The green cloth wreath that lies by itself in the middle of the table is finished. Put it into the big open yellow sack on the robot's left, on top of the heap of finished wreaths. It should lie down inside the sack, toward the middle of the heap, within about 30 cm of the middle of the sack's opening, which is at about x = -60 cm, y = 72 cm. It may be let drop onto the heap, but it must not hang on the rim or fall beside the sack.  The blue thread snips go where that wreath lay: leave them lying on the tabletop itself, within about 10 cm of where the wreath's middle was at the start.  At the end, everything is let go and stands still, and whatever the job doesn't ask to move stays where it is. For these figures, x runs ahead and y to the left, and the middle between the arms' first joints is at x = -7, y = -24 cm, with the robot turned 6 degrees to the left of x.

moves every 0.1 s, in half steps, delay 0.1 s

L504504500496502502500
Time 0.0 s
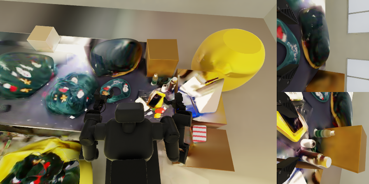C563 R573781386478559578596498528108e570767259 L429784408514526595599499486108e416775261

L508508498492506506500
L514508499487510509500e441492519
L516512497483512513500e430490526
L522516497481518517500
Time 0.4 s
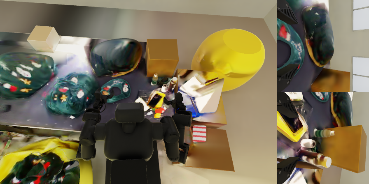C563 R573781386478559578596498528108e570767259 L431788407517537591598503480108e409774265

L528518498477520517500
L526518497475520519494
L528514500475520519494
L528516500475520519493
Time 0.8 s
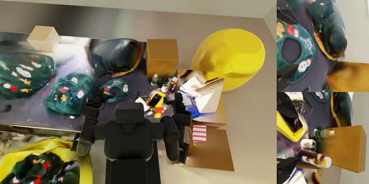C563 R573781386478559578596498528108e570767259 L436794405523557579593510465105e399772277

L528516500477520519495
L526518499477520519495
L526522497475520519500
L526522499473520521500
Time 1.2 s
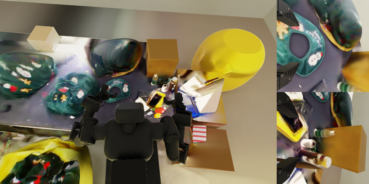C563 R573781386478559578596498528108e570767259 L441798404525571566587513452099e393769293

L526522499473520521500
L524520501475520519500
L518520501475520521500
L508522504475518523494e468398616
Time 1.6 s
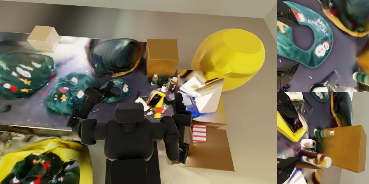C563 R573781386478559578596498528108e570767259 L448804402524586546577512437098e388760314

L508522508475518525494
L512524505475518523493
L518524501475520521500
L516522501475518521500
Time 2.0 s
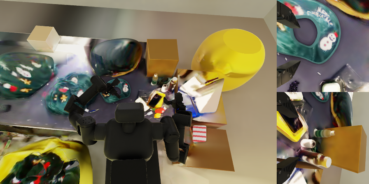C563 R573781386478559578596498528108e570767259 L451809401516595525565509425092e388742334

L512518501481514519500e542436566
L508514502485512513500
L502508502492506508500
L502506504494506508500
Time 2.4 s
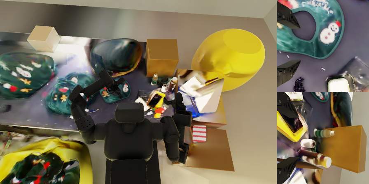C563 R573781386478559578596498528108e570767259 L454812401508599511557504418090e395731346

L506510498490506507500e527462527
L510510501489508509500e534454532
L500510504491508512500
L502510502491508510500
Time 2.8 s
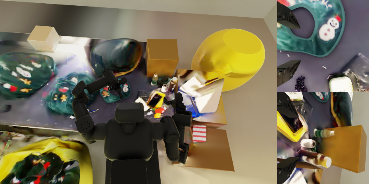C563 R573781386478559578596498528108e570767259 L456815400502600502552501415090e401724352

L502506502496504506500
L498502504e508484506
Le502488504
L496498504
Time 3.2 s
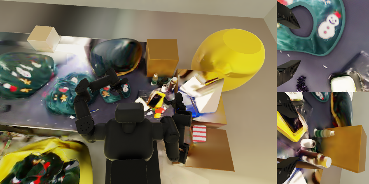C563 R573781386478559578596498528108e570767259 L457815400500600500551500414090e405721354

hold
hold
hold
hold
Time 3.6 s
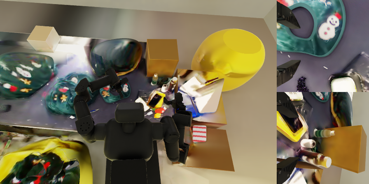C563 R573781386478559578596498528108e570767259 L456815401500600500551500414090e405721354

L500512498500504500500
L500524496500510500500
L496534494498512500500
L494534494498510500500
L492530496500508502500e502490502
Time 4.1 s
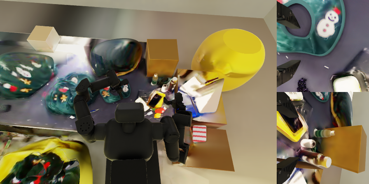C563 R573781386478559578596498528108e570767259 L456820400501600500545499411090e405721354

L496524496e504490504
L494518502
L496518500
L498518498500502500500
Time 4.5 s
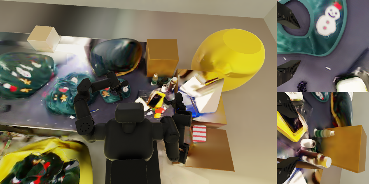C563 R573781386478559578596498528108e570767259 L456824400500600500543500410090e406720354

L498512498
L498512498
L500514500
L498514496
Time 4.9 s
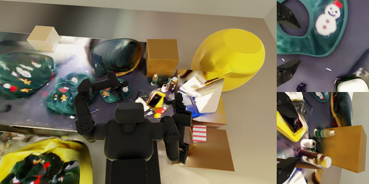C563 R573781386478559578596498528108e570767259 L456827400500600500542500409090e406721354

L498508498500500500460
L498504500500500500460
L498504500500500500460
L498504500500500500460
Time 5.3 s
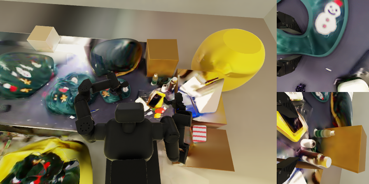C563 R573781386478559578596498528108e570767259 L456828400500600500542500409064e406722354

L496504498500500500460
L496502498500500500460
L498502498500500502460e502494502
hold
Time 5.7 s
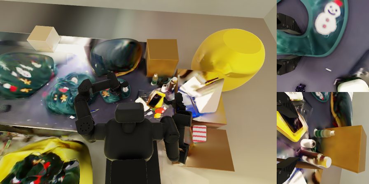C563 R573781386478559578596498528108e570767259 L456828400501600500542500409062e406722354

hold
hold
hold
L498476504506504498490
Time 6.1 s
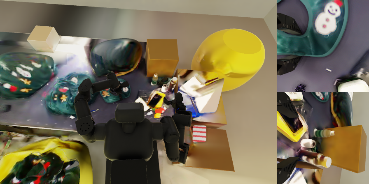C563 R573781386478559578596498528108e570767259 L456828400500600500542500409062e406721354

L497450512514506499490
L501416524522510497490
L510396529526514495490
L510386531528514498490
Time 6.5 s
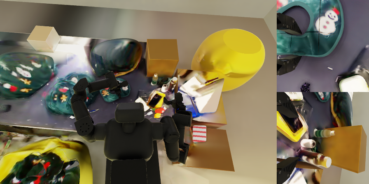C563 R573781386478559578596498528108e570767259 L454818402500599511537510408062e400716353

L510384531530516498490
L510382531530516496490
L504382530530514496490
L498382530532514498490
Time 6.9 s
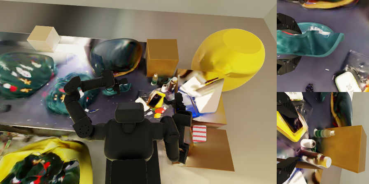C563 R573781386478559578596498528108e570767259 L455796407503595530528528408062e391707349

L490382528532514500490
L475388519530510502490
L461390514530506502490
L442402505528502504490
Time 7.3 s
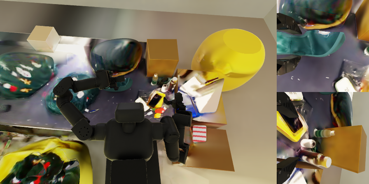C563 R573781386478559578596498528108e570767259 L451775411506588548521546414062e382698342

L428414498524498503490e443460435
L428440490516494505490e453470441
L433460488512492505490
L439472487510494505490
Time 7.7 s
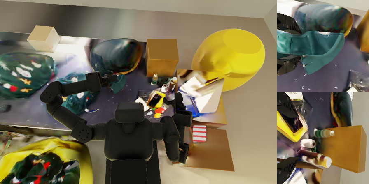C563 R573781386478559578596498528108e570767259 L436761410501580560521558421062e372693331

L435478484508492504490
L435484480506490504490
L435486482504488504490
L435490480504488504490
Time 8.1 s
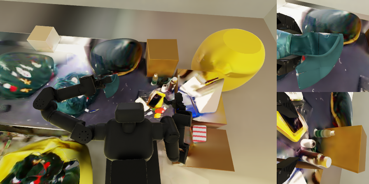C563 R573781386478559578596498528108e570767259 L422759406494578562525562425062e365693321

L433490480504490504490
L433492480504490504490
L433492480504488504490
L435494478504488504490e483508453
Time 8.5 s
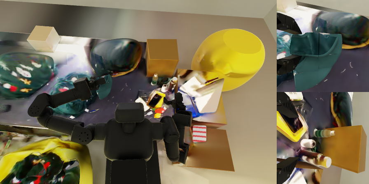C563 R573781386478559578596498528108e570767259 L408758402486577563529564429061e361696311

L435492480504488504490
L433492480504488506490
L433494478504488504490
L437496479502490504490
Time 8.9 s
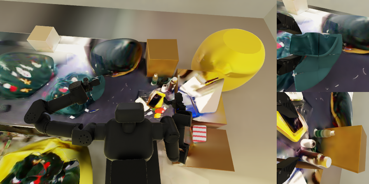C563 R573781386478559578596498528108e570767259 L393757398477575563532566433061e357700302

L437498477502490504490
L437500475502488502490
L440504471500488502490
L439502473502488504490
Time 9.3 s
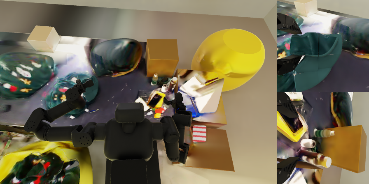C563 R573781386478559578596498528108e570767259 L379756394469573561536569437061e356709291

L438504471502488502490
L436500470502488502490
L434498470502486504490
L434498468502484504490
